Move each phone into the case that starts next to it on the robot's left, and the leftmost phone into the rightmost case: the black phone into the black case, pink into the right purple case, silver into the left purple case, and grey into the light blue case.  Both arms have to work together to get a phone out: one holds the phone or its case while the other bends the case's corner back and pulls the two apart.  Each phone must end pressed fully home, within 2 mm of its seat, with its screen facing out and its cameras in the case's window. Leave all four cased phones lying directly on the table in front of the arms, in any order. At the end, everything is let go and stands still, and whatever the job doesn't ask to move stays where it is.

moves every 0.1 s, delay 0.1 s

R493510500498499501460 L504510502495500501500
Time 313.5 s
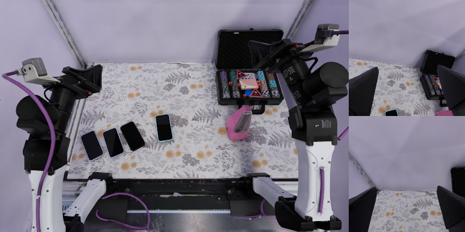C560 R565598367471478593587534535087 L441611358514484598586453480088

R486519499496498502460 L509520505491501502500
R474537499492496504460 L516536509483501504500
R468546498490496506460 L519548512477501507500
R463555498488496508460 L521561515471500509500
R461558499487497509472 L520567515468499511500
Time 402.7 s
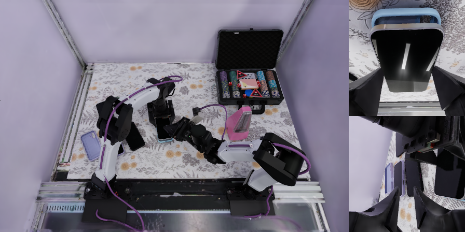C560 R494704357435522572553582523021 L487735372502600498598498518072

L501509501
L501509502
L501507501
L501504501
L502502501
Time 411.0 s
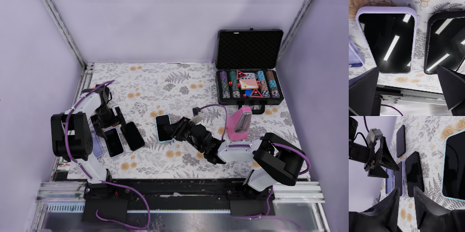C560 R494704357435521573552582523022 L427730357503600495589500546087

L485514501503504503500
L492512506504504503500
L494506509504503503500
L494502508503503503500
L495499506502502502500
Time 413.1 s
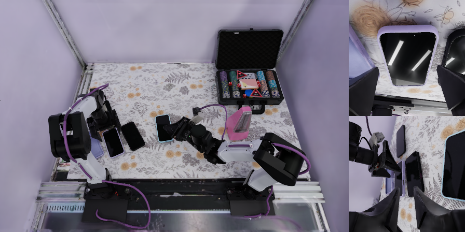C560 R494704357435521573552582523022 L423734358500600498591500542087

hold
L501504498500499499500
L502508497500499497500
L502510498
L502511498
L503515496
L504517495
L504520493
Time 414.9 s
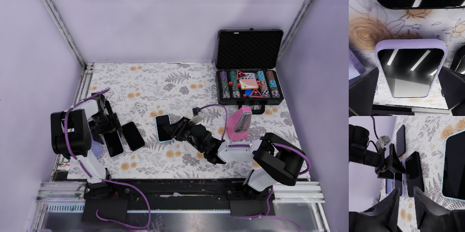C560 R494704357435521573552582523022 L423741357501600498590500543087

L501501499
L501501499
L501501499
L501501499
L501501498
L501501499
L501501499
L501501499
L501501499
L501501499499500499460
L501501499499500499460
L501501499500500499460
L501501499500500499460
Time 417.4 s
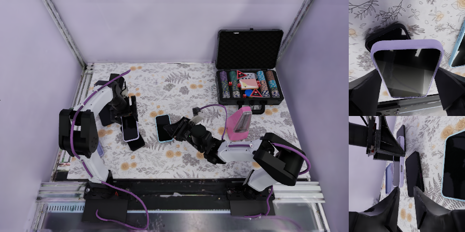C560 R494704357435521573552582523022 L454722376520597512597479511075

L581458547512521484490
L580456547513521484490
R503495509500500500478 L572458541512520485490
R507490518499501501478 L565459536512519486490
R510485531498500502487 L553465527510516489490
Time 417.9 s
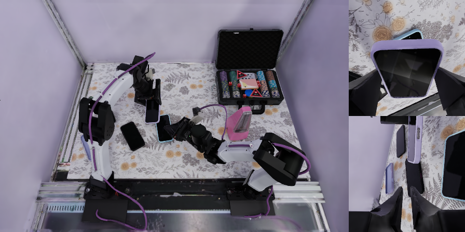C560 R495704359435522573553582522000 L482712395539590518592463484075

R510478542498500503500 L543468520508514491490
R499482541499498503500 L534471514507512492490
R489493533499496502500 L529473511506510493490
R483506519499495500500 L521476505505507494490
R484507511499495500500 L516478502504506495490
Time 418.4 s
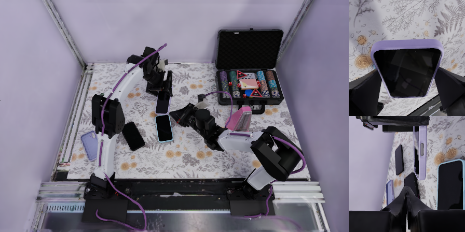C560 R498702374438523575552584518000 L493709401546587518587459473075

R488495507502496502500 L512479500504504496490
R491483506504497504500 L511479501504504496490
R493480505505498504500 L511479502505503496490
R494480505505498504500 L511480503505503496490
R494481505505498504500 L510482502505503496490
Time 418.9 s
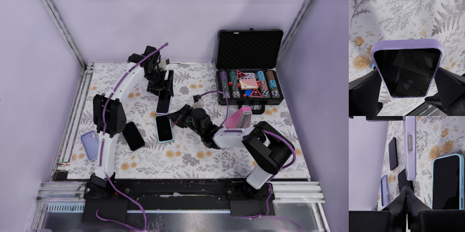C560 R496707374436527572553583516000 L494708401548586517586458471075

R494481506505499504500 L508486502504502497490
R495483505504499504500 L504491501502501498490
R497488504503499502500 L501494501
R500495501 L499496501
L498499501
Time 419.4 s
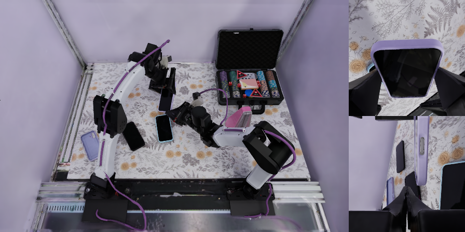C560 R494702376434521572550584521000 L497704402551584518584456468075

L498499501
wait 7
R502502502
R503504504
R503504504
R502504503
R501504501
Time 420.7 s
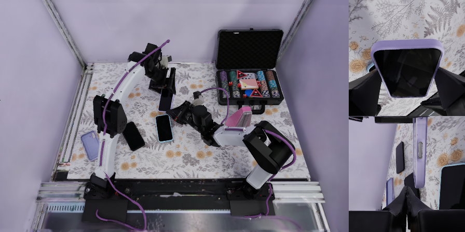C560 R495702377434521572550584521000 L497704402551584518584456468075

R500504501
R500504501
R500504501
R500504501
R500504500
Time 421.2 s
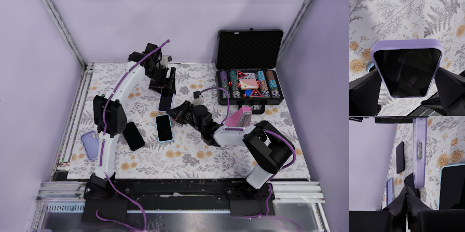C560 R495702377434521572550584521000 L497704402551584518584456468075

R500502500
hold
hold
R500501500499501500540
R500501500499501500540
R501501500499501500540
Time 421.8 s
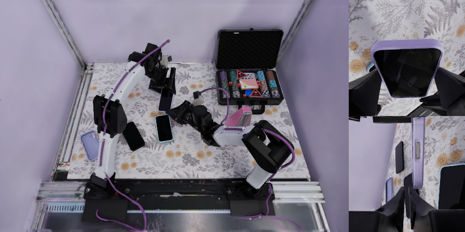C560 R495702377433520572549584522038 L497704402551584519584457467075

R501503500499501499513
R501503500499501499509
R501503500
R501503500
R501503500
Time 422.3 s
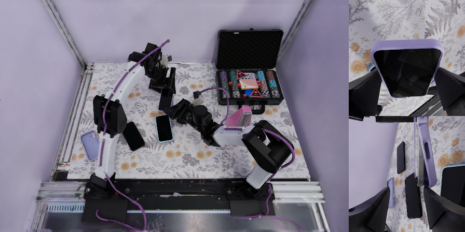C560 R495702377434520572549584522049 L497704402551584519584457467075

R501503500
R502503500
R502503501
R502503501
R501503500
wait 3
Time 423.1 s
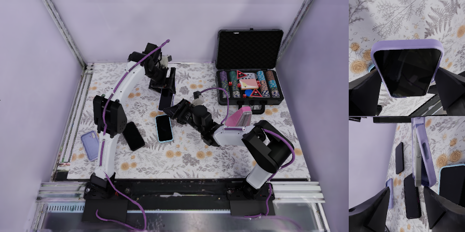C560 R495703377434521572550584521049 L496704402551584519584457467075

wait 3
R501499503
R502497506
R503496509
R503493512
R502492512
R499490511
R496490509502498502500
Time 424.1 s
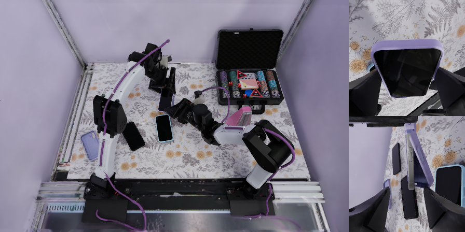C560 R496704379435524573552583519049 L496704402551584518584457468075

R495490509502499502500
R495490508502499502500
R496490507502499502500 L502500499
R497490507502499502500 L503500498
R497490507502499502500 L503500498
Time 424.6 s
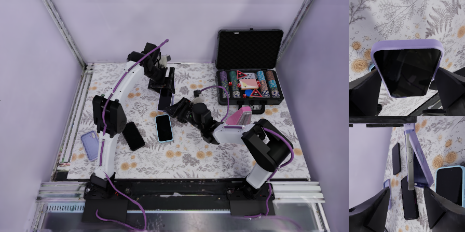C560 R496704379435524572552583519049 L495704402550584519584457468075

R497490506502499502500 L502500498
R497490506502499502500 L502500498
R498490506503499502500 L502500498
R498490504503499503500 L502500497
R498490503503499503500 L502500496
R498490502503500502500 L502500496
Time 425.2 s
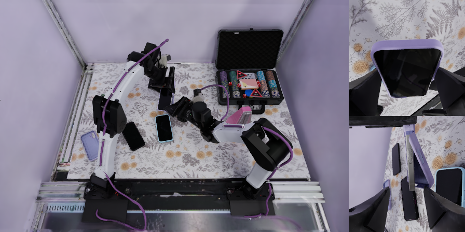C560 R496704380435525572552584518050 L496704403550584520584457468075

R498490502503500502500 L502500496
R498492501503500502500 L502500496
hold
R501503498
R502505498 L498500502
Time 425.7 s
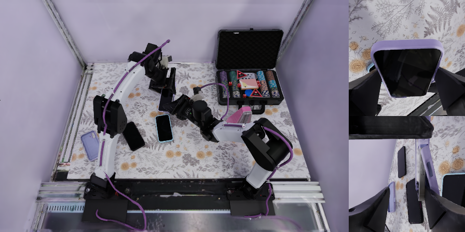C560 R495700381434520572549585521050 L497704401551584518584457467075

R502505498 L498500502
R502505498 L498500502
R502505498 L498500502
R502505498 L498500502
R502505498 L498500502
R501505498 L498500502
R501505498 L498500502
R501505498 L498500502
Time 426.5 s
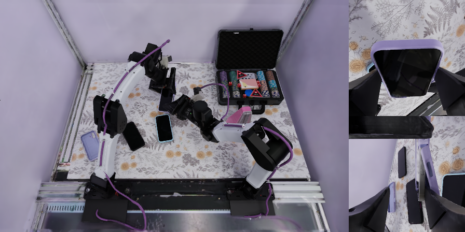C560 R495700381434519572549585522050 L497704401551584518584456468075

R501508500 L498500502
R502512502 L498500501
R501514503498500499484
R501516504498500499484
R500515504498499499474
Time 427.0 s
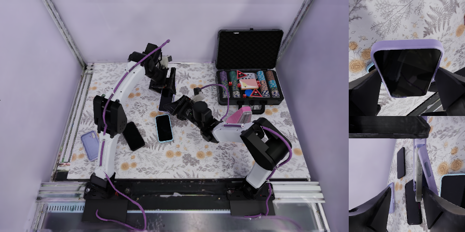C560 R495702382434520573549584522040 L497704401551584518584456468075

R498511503499499499485
R497508503499499500485
R495505503499499500495
R496504502
R496502502
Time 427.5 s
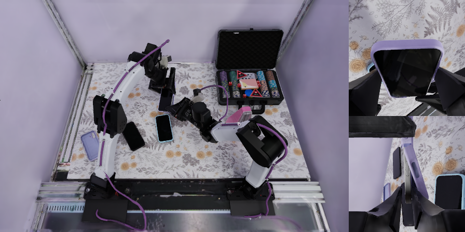C560 R495705383435521573550584521015 L496704401551584518584456468075

R496501502499499500485
R496500502499499500485
R496500501499499501492
R496499501499499501493
R496499501499499501493 L500499501
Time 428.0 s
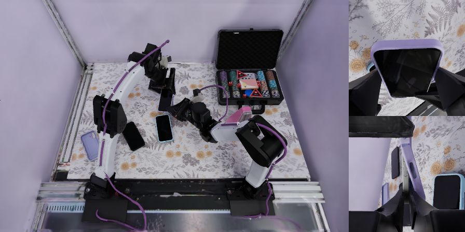C560 R495706383435522573551583521008 L496704401551584518584456468075

R496498501499499501493 L500498501
R496498501 L501498501
R497498500 L502498500
R498498500 L502498500
L503498499
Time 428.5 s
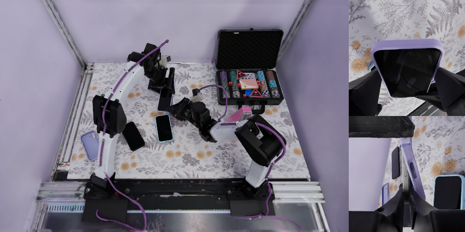C560 R494706383435521573551583521008 L495704402550584519585457469075

L503499499
L503499499
L503499499
L503499499
L503499499
L503499499
L503499499
L503499499
L503499499
L503499499
L503499499
R499498499498502496493 L504500500
R498495499496504492493 L505502500
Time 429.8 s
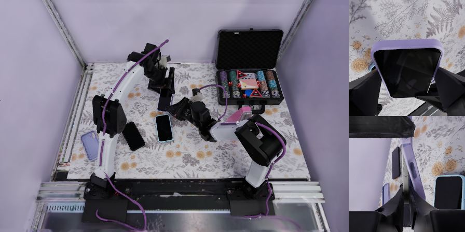C560 R494706383435522573551584521008 L495704402550585519585457469075

R497493498495507488493 L506503500
R498493498495509485493 L507504500
R500495497496509483493 L506505498
R501496496497507482493 L505506498
R502497496498506483493 L505507498
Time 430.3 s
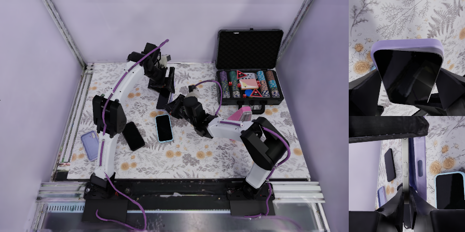C560 R492702384445536575563577509008 L495704403550584521585458467075

R503497495499505484493 L505508498
R504496494501502487493 L506511499
R505495494503500490493 L506513500
R505496494503499493493 L505513500
R504496495504498494493 L503513501
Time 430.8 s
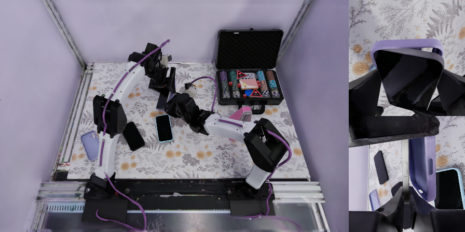C560 R492701383453544577571571503008 L497704403550584520584458466075

R502496496504498495493 L501513501497499500490
R501496496504497496493 L500513502497499500490
R501496496504497496493 L500513502497499500490
R501496496504497496493 L500513502497499500490
R501496496504497497493 L500513502497499500490
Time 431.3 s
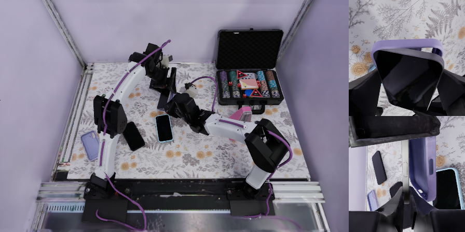C560 R492701383454544577572569503008 L497704403551584520584458466075

R500496497503498498493 L500513502497499500490
R499496497 L499512503
R498495498 L498512503
R498495498 L498511503
R497495499 L497511503
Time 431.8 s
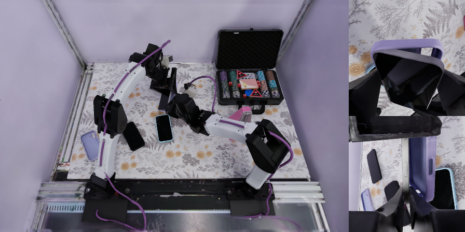C560 R493702382455545577575566506008 L498704402552583519583456466075

R498494500501499503493 L497510503
R498493503502500503493 L495508502
R500493504502501503493 L495505501
R501493505502502502493 L495502500
R501493505502502502493 L495500500
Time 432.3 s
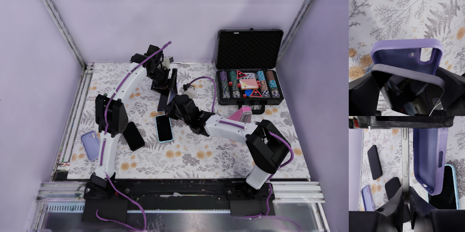C560 R492702381453545576575566507008 L499707403552583518583455467075

R501494505502502502493 L495500500
R501496505 L495500500
R502497504 L495500500
R502499503 L495500500
R502501501 L496500499
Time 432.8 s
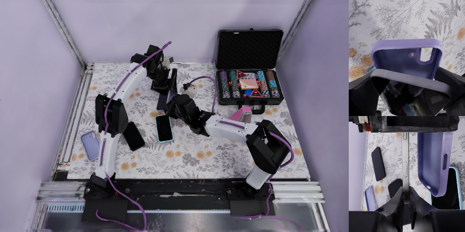C560 R491700381452543576573568508008 L498707403552584518583456467075

R502501501 L497500499
L498499499
hold
hold
hold
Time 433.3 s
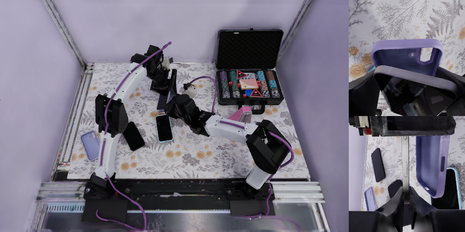C560 R492700382453543577573567508008 L498707403551584518584456467075

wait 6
R498505489 L501499500
R495509478 L502499500
R493514465 L502500501
R490516457 L502501501
R489514458 L502501502
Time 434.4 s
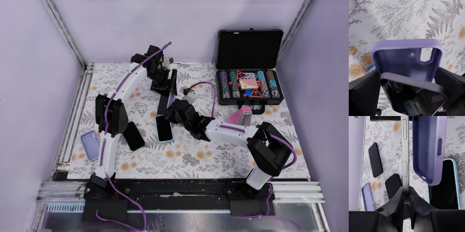C560 R491704374453544576574566508008 L498707402551584517584456467075

R491511462 L502501502
R494508473501503502493 L502501502
R496506480501504502493 L502502503
R498502490501504501493 L501502503
R499501495501504501493 L501502503
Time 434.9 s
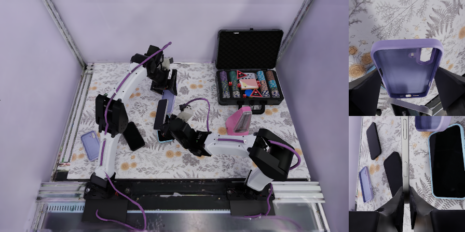C560 R488708360451544576574566509008 L498707402551584518584456467075

R500501498501502502493 L493505513
R500501500501501504493 L484508522
R500502499502498507493 L465515524499497502490
R498501500503496510493 L447520522497494503490
R497498500503494514493 L435523493492489507490
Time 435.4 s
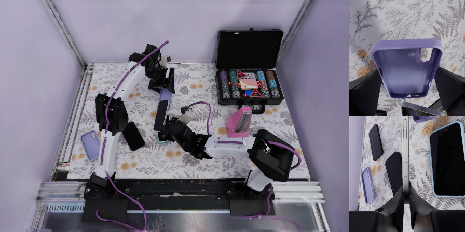C560 R488709359451541577572569509008 L493710407549585519585457470075

R494495500504492516493 L433524467489486510490
R493492502504493516493 L436519446488484512490
R491491501504492515493 L440500449494482512490
R489493500504493513493 L441493457498480512490
R490498499503493511493 L437500458497479513490
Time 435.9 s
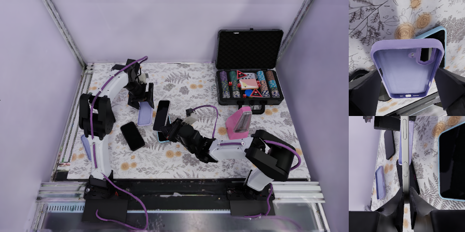C560 R489708359441529576559579516008 L466722390534594508594467494075

R492504499501494507493 L432510456493477514490
R494508499500495505493 L432516452490477515490
R495508500499496502493 L436515453490478515490
R495508500499497501493 L440513454491480514490
R495511499499497500493 L446510459493482513490
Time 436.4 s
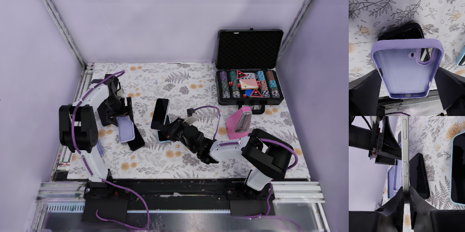C560 R487705359436520574551584521008 L438728368514599501596486525075

R496512500499497499493 L451509463493484512490
R497511500 L464513473495488510490
R499507499 L474518481496492508490
L486522490498495505490
L492524496500497504490
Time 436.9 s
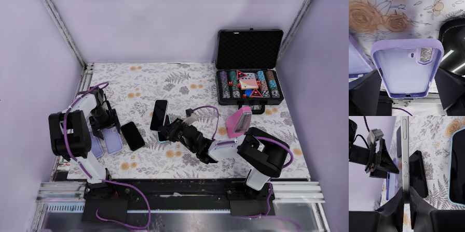C560 R486708358434521572551584521008 L425734356505600495592497540075

L496521501500498502490
L497520501
L497515501
L498511498498498501490
L498507497497498501490
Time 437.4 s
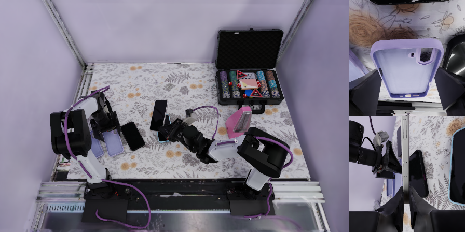C560 R486708358434521572550584521008 L425739358504600498592497540075

L498506495497498501490
L498505495497498501490
L498505495496498501490
L498504495496499501490
L499503496497499501490
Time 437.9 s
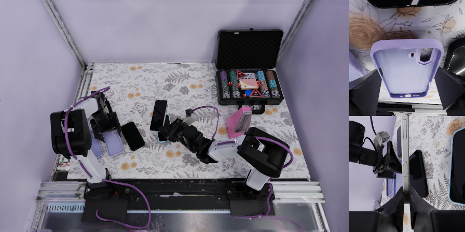C560 R486708358434521572550584521008 L424740357504600497591498540075

L499501498
hold
hold
hold
L500499500500500500514
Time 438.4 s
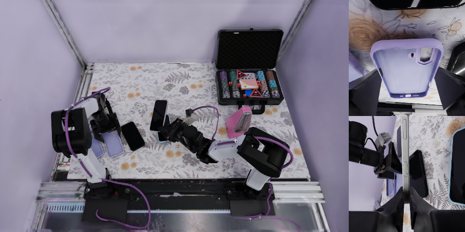C560 R486708358434521572550584521008 L424740357503600496591499541075

L500499500500500500511
L500499499500500500510
hold
hold
hold
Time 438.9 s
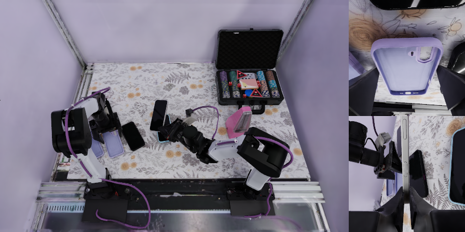C560 R486708358434521572550584521008 L424740357503600495591499541086

L500490500
L500481500
L505468501501502499500
L509456507504503498500
L529449516511510494500
L548448519515516489500
L568450518517522484500
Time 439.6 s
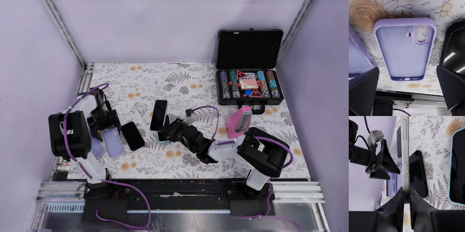C560 R486708358434521572551584521008 L426731357503600497592498538086

L577451519518525481500
L578451521519525479500
L579449523520526479500
L577450522520525479500
L574451521520525480500
